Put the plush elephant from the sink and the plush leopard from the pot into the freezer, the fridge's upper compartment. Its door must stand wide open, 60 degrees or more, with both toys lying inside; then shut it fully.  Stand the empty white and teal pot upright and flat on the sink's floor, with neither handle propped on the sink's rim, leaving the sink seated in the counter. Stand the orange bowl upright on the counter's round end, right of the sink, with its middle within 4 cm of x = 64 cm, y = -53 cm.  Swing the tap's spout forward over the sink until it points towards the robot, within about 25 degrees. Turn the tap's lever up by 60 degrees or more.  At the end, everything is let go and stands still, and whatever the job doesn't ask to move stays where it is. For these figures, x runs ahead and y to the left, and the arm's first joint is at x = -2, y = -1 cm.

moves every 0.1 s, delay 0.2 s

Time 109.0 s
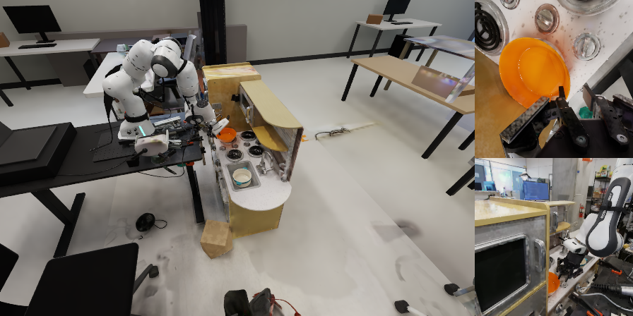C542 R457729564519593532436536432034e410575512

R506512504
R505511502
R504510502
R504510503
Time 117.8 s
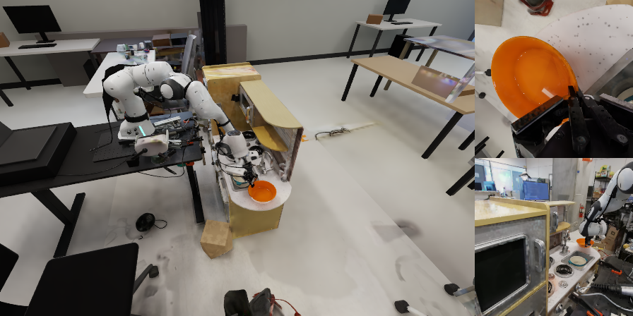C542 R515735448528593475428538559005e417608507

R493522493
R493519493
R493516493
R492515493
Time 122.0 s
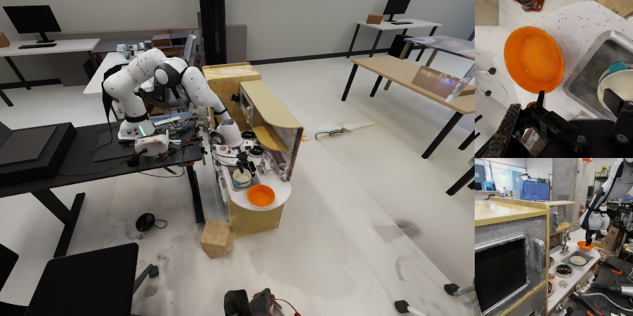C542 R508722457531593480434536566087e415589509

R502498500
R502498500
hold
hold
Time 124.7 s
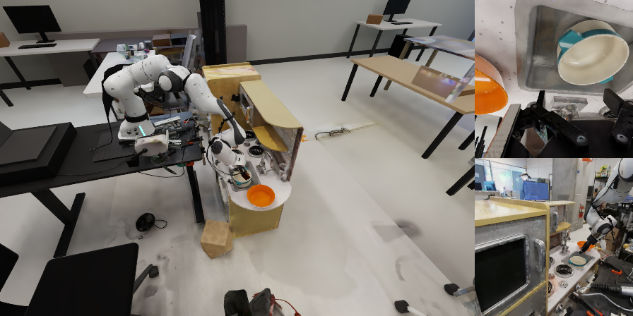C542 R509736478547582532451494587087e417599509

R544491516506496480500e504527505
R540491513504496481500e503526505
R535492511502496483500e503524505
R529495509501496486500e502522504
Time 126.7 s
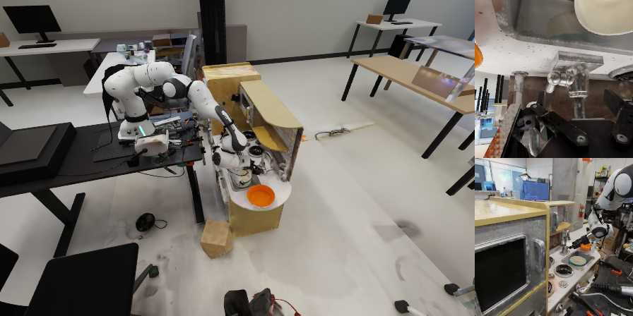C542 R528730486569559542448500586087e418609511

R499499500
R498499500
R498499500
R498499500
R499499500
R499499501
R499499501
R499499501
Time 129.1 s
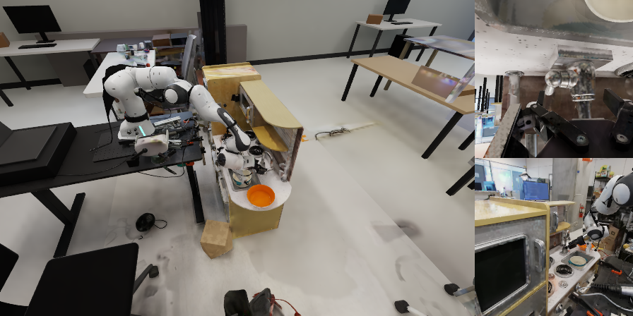C542 R535733490570557543449498586087e417618511

R514517504497500502500
R512517504497500502500
R511517504496499501500
R511518505496499501500
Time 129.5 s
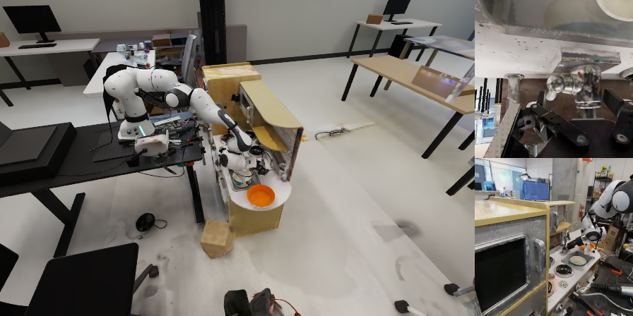C542 R538735491570557543450497586087e417624511

R511518505496499501500
R510517504496499502500
R508515503496499502500
R506513503496499501500
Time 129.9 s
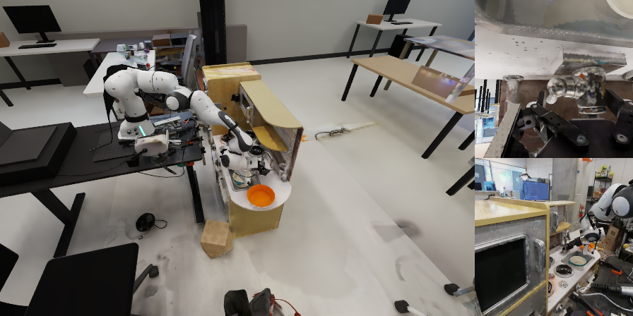C542 R540737492570557543449498586087e416628511

R505512503497500501500
R504511503497500501500
R504509504497499501500
R505504504
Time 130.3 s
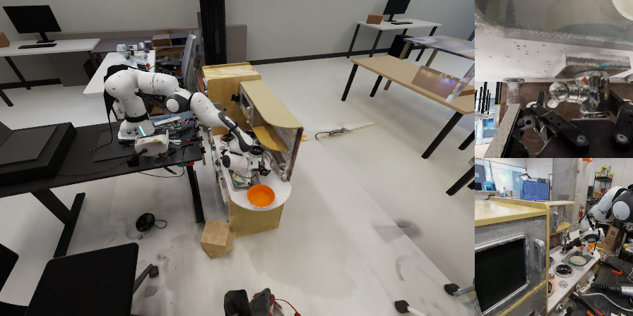C542 R540739492570558542450498587087e415631512

R507497504
R507494502
R505493500
R502496499
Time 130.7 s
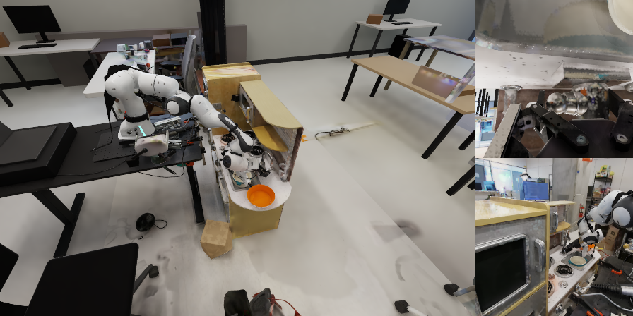C542 R541741493569559541449500586087e414634512

R499499499
R498501499
R498501499
R498500499
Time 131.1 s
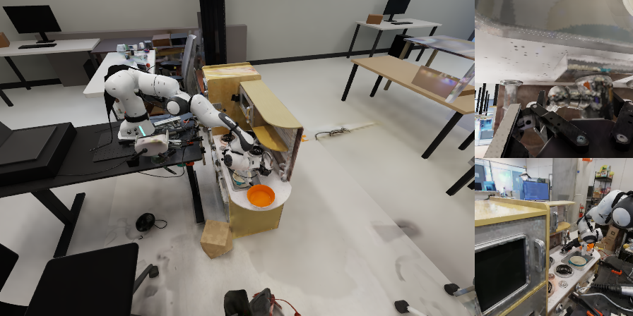C542 R542740493569559541449500586087e414634512

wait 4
R495500508501496500500
R491500517501491500500
R488498523501488500500
R487496526500486499500
R487494526500487499500
R488494526501489499500
R487492525500489498500
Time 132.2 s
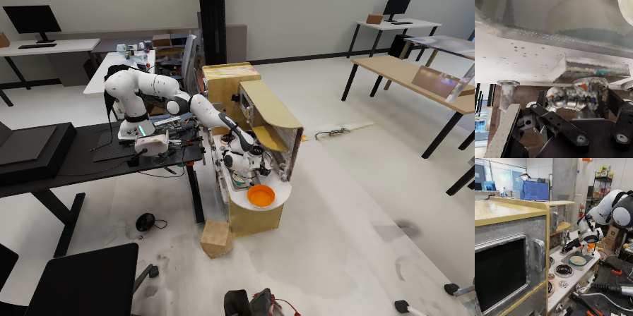C542 R541740493567560544444502583088e415633512

R487491524499488498500
R484490522497487496500
R483489520496486495500
R481489518495486495500
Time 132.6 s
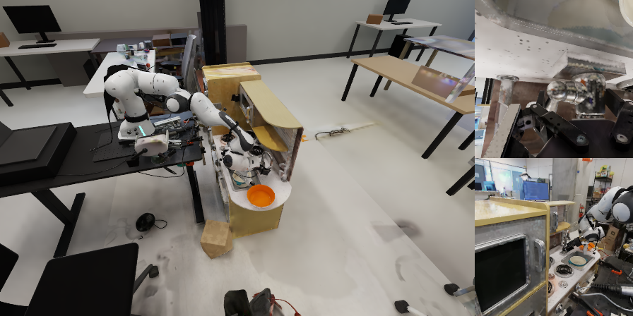C542 R539738492566560545440505580088e416629511

R479489516496487494500e506465499
R479489515496488495500e505466498
R478490514497489495500
R479490513499491496500
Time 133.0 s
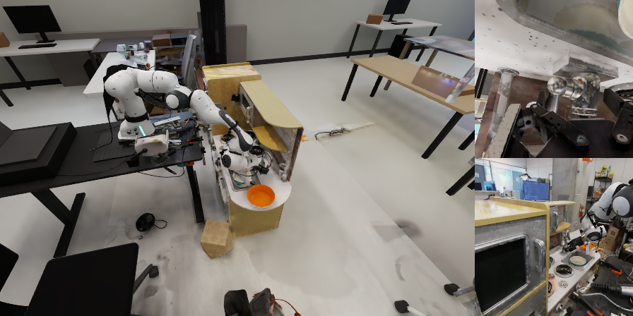C542 R536737490565561546435513575087e417624511

R480490512500492496500
R483490506501498497500
R487488499502503497500
R491484494504508498500
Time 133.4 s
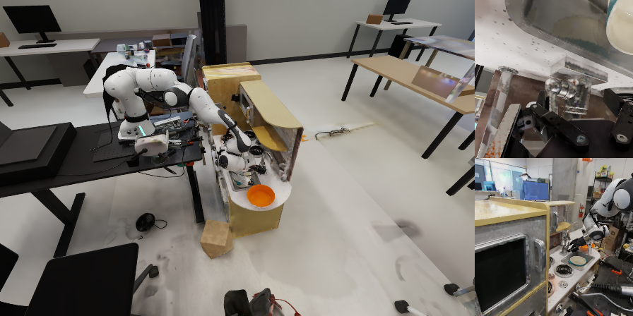C542 R531737489564562546432516572087e417619510

R495480489504512498500
R497469489508515501500
R497459492512516504500
R500445488512514505500
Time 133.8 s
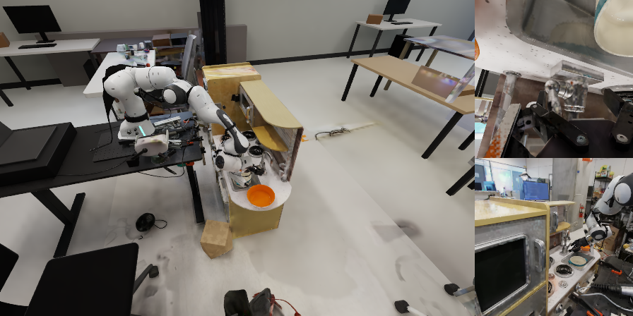C542 R529735486567560543438512578087e417614509

R502434482510512504500
R507435476507514501475
R510441472504516499475
R511455476503517498460
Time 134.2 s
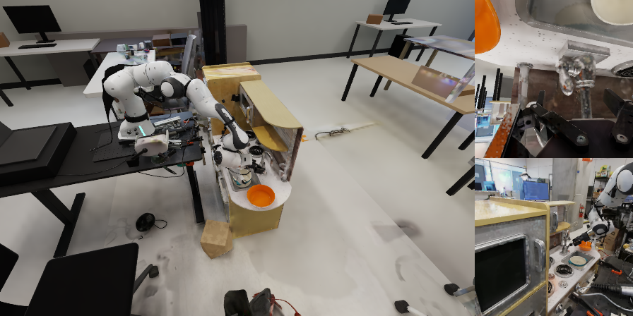C542 R532718479571559540450501587079e417604508

R512467482503518498470
R508481491502513498479
R503489498502509499489
R500493501501505499500
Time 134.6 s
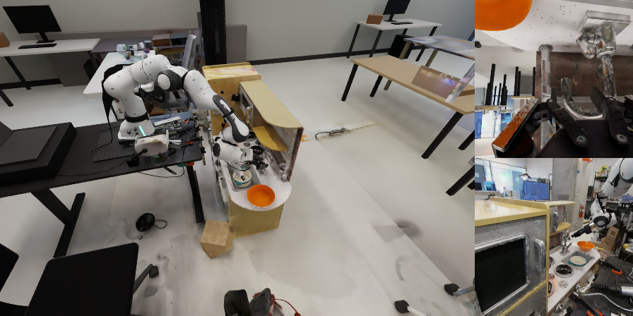C542 R535709473576557531462501593045e416598508

R500494501501504499500
R500493501501503499500
R501492501
R500493501
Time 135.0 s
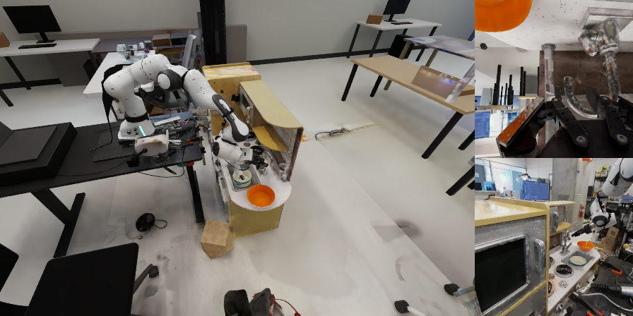C542 R535710473577557529465499594043e416597508

R500494501
R499496501
R499499501
hold
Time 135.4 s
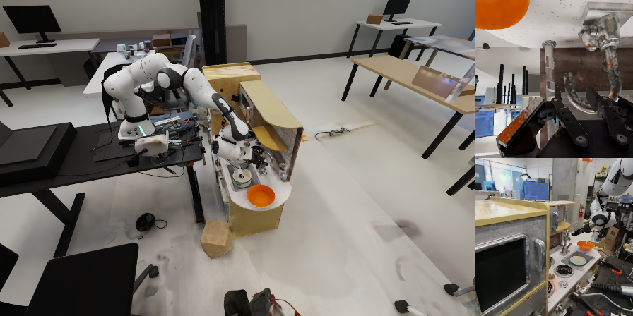C542 R535708473578556528467499594043e416595509

hold
hold
hold
hold
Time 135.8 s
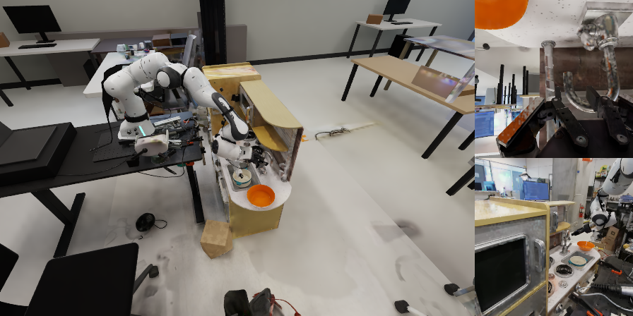C542 R535708473578556528467499594043e416595509

hold
hold
hold
hold
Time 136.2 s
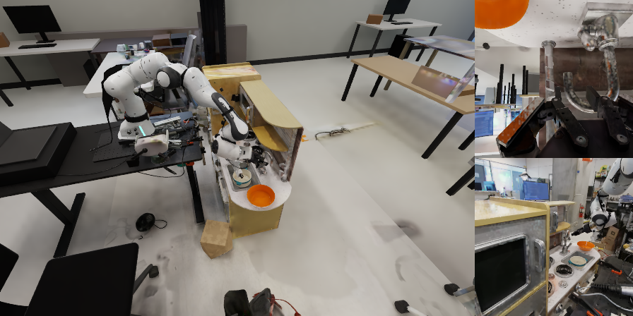C542 R535708473578556528466499594043e416596509

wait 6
R509506502
R517512504
R523517506
R525521505
R524522504
R522520503500502502500
R518516502
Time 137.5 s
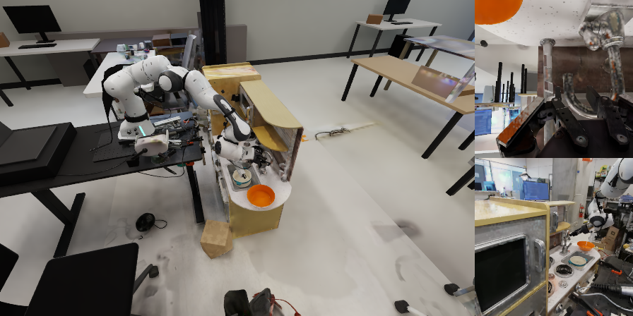C542 R540711475578555529466500594044e417601509

R516513503
R515511502
R514510502
R512511502
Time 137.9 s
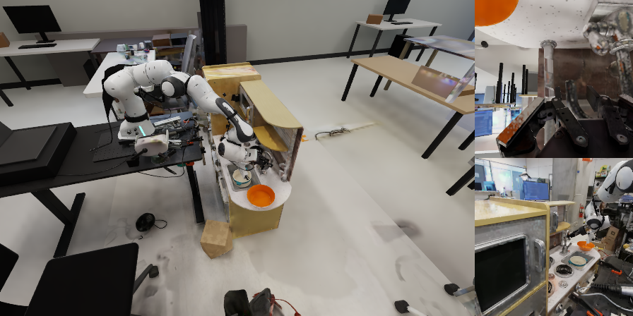C542 R544714476579555527467501594044e417607510

R511512503
R510512503
R508510503
R505509502
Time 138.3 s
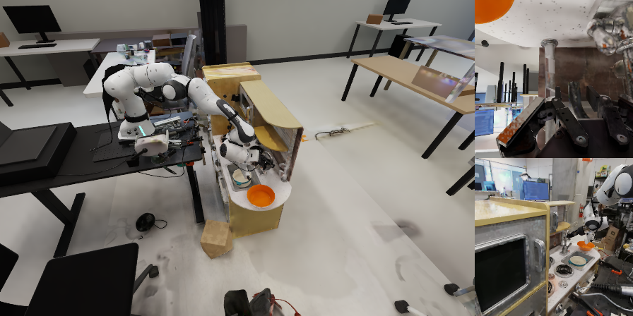C542 R546715477579554527468500595044e418611510

R504507502
R502506502500500503500
R502506501500500503500
R501506501500500503500
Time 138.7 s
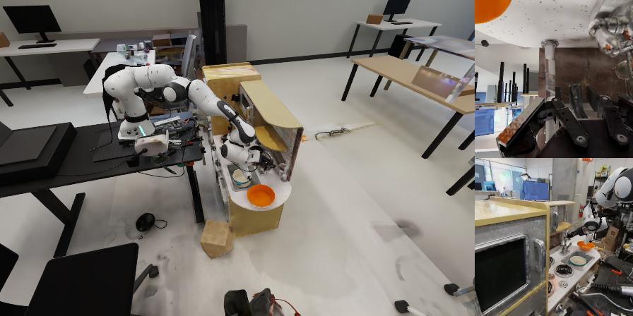C542 R547716477580554527468500595044e418613510

R501505502
R501504502
R501503501
hold
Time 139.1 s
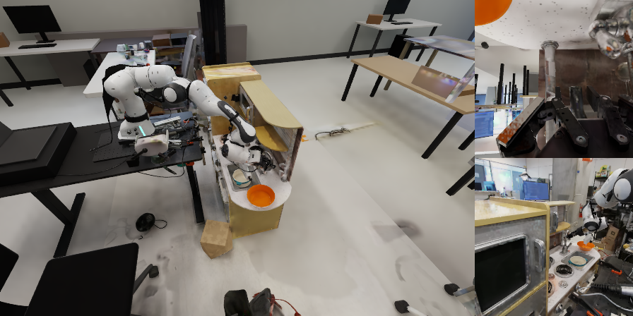C542 R548717477578556527468500595044e418614510

hold
hold
hold
hold
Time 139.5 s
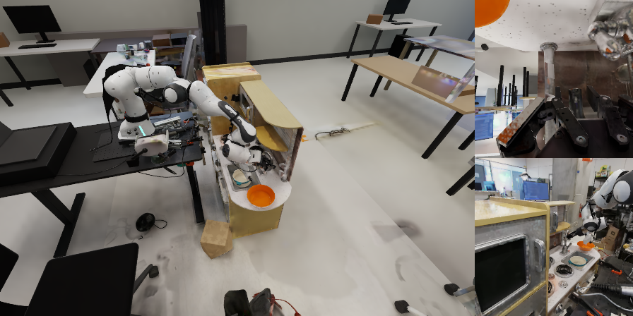C542 R548718477578556527468500595044e418615511

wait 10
R500499501
R500499501500500500460
R500499501500500500460
R500499502500500500460
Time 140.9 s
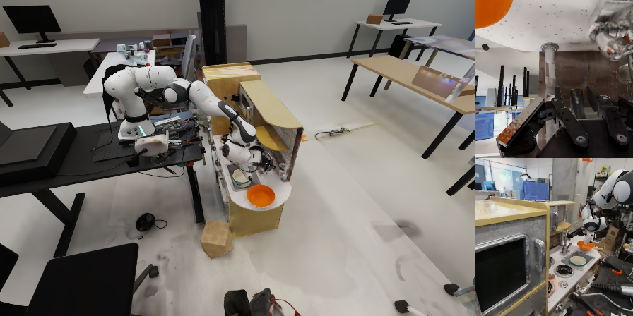C542 R548718477578556527468500595036e418615511

R500499501500500500469
R499499499500500500479
R499499498499500500480
R499499498499500500480
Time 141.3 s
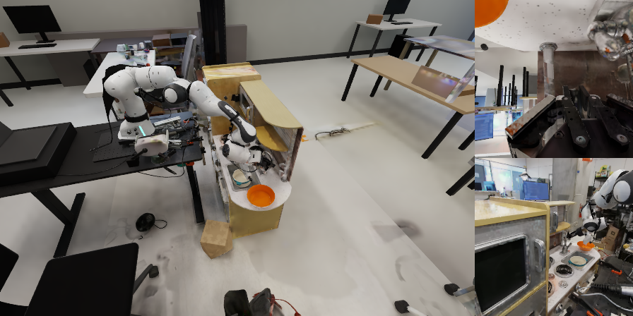C542 R548718478578556527468499595020e418615511

R499499498499500500480
R499499498
R499499498
R499499498
R499499498
R491499495499502500490
R482499491499504501490
R472499489499507501490
R463499488499508502490
R457499492499509502490
R453499497499509503490
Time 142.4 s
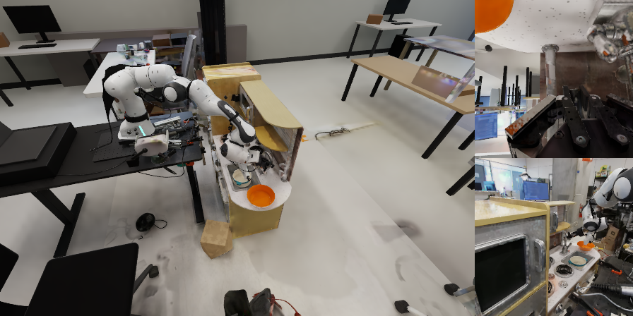C542 R545718476579556523472500596020e418611511

R451499504499509503490
R451499511500509503490
R453499519502509504490
R455499525503510504490
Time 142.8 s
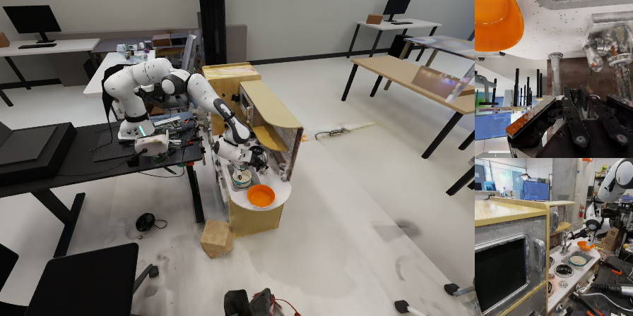C542 R535718473581557514483500598020e417601511

R459499533505511504490
R463499538506511504490
R472499536505507503490
R479499539505506502514
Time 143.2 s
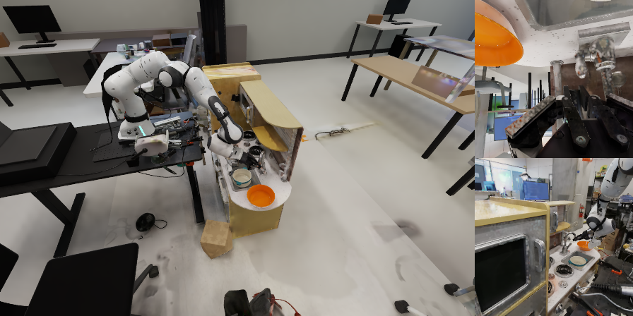C542 R525718476580559505496496600020e416592513

R485499539506505501505e500483525
R489499539505505501505e501486527
R493498533504505500500
R497495522503505499500
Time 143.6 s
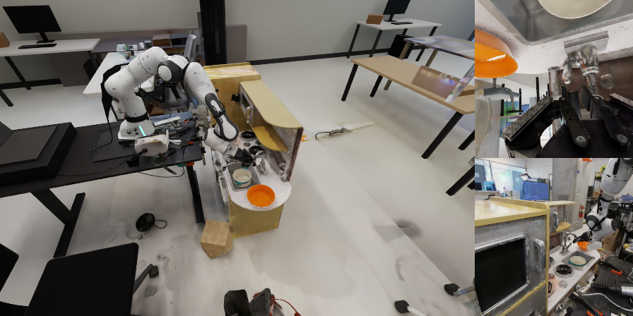C542 R519719484579562503503492600024e416587516

R498494511502505499500
R498494504502505499500
R499494501501505499500
R499494502501505499500e501496517
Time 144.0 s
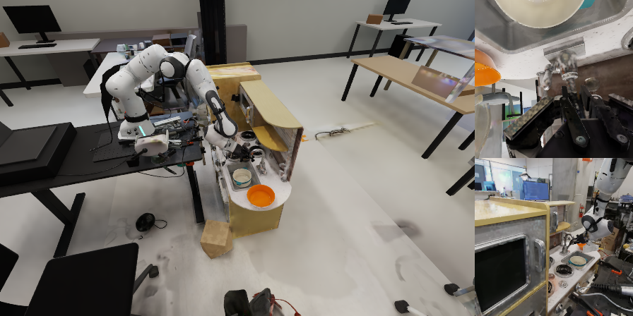C542 R518719492578562503506488599024e416585522

R499495504501505500500e501497520
R499495504500504500500
R501495503501503499500
R501495499501503499500
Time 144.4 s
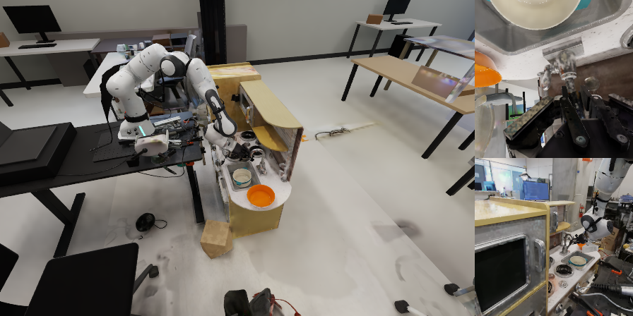C542 R518719493578562501508489599024e416585523

R501495496502503499500
R501495494502504499500
R501495495502503499500
R501495497501503499500
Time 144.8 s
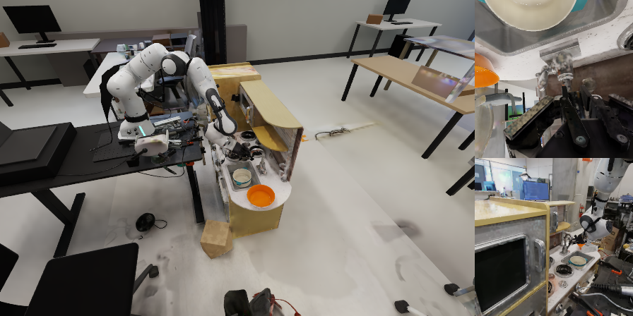C542 R518719494578563501508489599024e416584525

R501496500
R501498501
hold
hold
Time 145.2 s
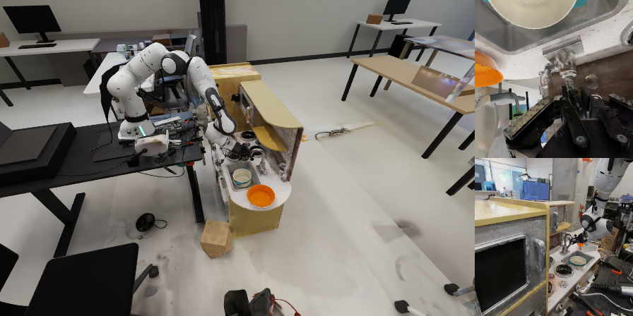C542 R518717493578562499511488599024e416584526

hold
R494495499500500500517
R487489500500499499517
R477478501500499499526
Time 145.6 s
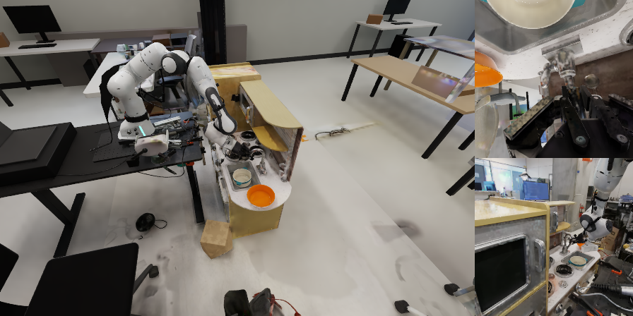C542 R518717493578562499511488599027e416583527

R470468501500499499517
R469465502499499499517e482458508
R471466504499498499508e481460510
R480475506499497499507
